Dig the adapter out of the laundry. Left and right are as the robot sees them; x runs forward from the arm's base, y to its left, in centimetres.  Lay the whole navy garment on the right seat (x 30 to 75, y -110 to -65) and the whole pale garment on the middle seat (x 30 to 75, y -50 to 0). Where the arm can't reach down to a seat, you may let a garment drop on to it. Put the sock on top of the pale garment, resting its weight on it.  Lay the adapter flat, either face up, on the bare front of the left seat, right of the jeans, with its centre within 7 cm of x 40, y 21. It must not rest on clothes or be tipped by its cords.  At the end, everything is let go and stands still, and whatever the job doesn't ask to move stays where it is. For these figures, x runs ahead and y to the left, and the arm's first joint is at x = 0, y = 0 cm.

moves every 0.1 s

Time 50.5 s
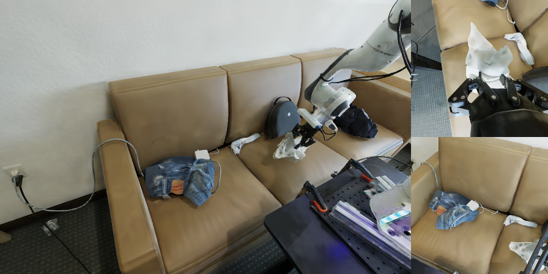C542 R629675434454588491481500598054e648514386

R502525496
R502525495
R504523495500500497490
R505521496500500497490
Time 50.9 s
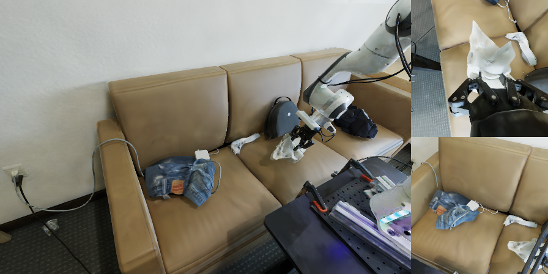C542 R628678433454588491481500598054e648516387

R505517498
R506515500501500497490
R506514501501500497490
R506514500501500497490
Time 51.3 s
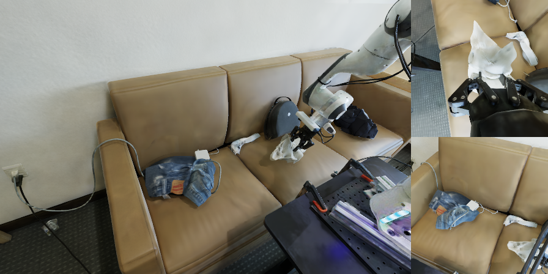C542 R628679433454588491481500598054e648517387

R505513500
R504510499
R503506500
R503502500
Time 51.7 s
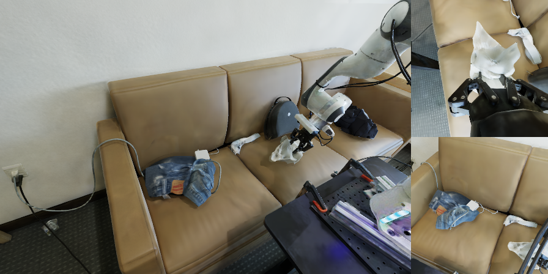C542 R629682433456589491481500598054e648520388

R502499501
R501497501
R500497500
R499497499
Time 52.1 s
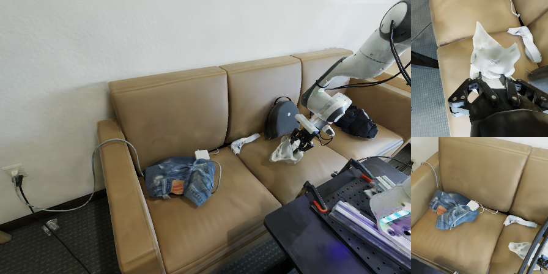C542 R629682433456589491481500598054e647520388

R498497498
R498497498
R499497498
R499497498
R499497498
R499497498
R499497498
R499497498
R499497498
R499497498
R499497499
R499498499
hold
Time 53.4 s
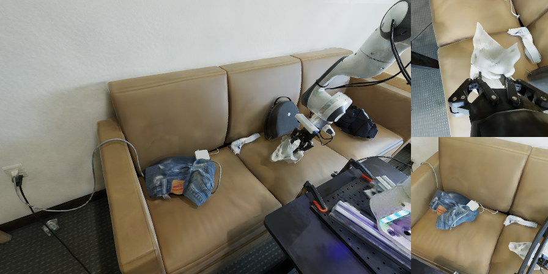C542 R629682433456589491481500598054e647519388

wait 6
R501504501
R503506502
R504509503
R505511503
R506513505
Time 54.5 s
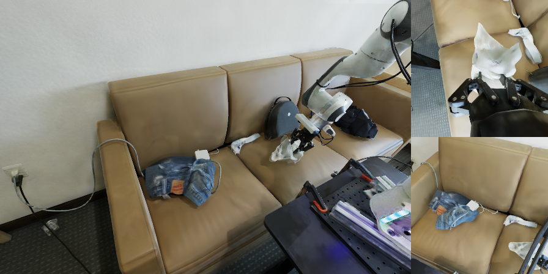C542 R629682432455589491480501598054e647519388

R506515506
R506515506500500500536
R505514507500500500536
R506513507501500499535
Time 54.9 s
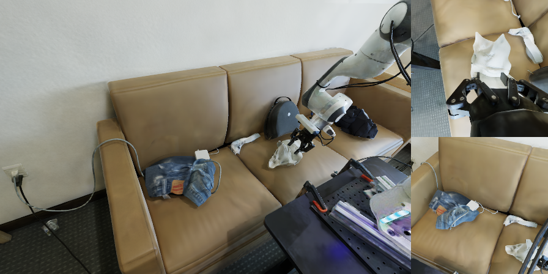C542 R630682432455589490481501598068e647520388

R505513506501500499526
R504513505501499499517
R504513505501499499507
R503512504
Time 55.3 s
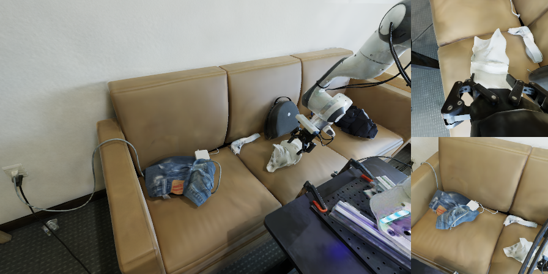C542 R630683433455589491481501598089e648521388

R503510503
R502507502
R502503502
R502500501
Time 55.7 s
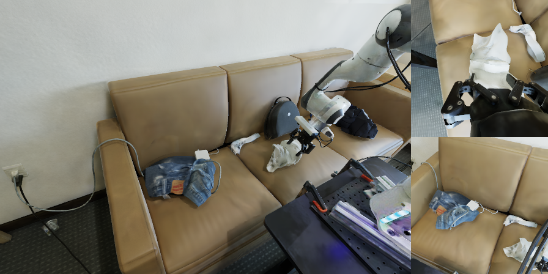C542 R630686434455589490480500598089e648524389

R502498501
R501498500
R500498499
R500498499
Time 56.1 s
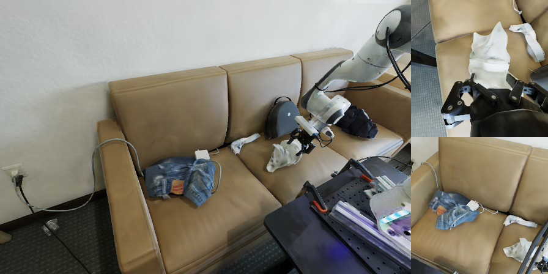C542 R631686434456589491479500598089e648524389

R499498499
R499498498
R499497498
R499497498
R499498498
R499498498
R499497499
R499497499
R499497500
R499498500
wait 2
